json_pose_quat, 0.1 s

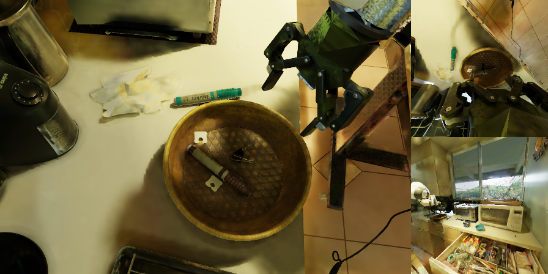R 530 514 137, 26 26 -93, -71 70 0, 89. Camera 592 775 516, 10 -45 -89, -97 -24 2
{"arm": {"position": [0.530, 0.514, 0.137], "rotation": [0.175, -0.381, 0.905, 0.071], "gripper": 0.089}}

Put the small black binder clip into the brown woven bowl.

{"done": true}
